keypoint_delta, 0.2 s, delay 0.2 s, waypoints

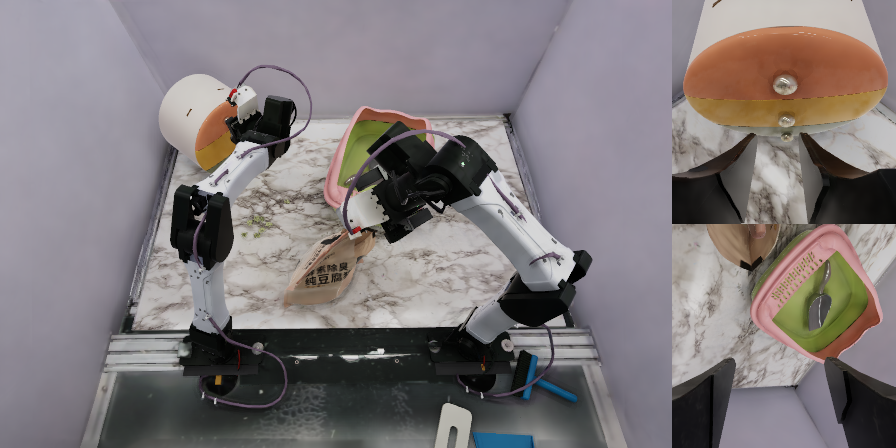R 103 625 401, -31 90 29, -50 -41 76, 80. L -272 743 696, -74 26 63, 65 3 76, 39. Camera 951, -1 87 49, 100 2 0

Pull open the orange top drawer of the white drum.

R499499500504502496500500504 L466487530502501500506502509
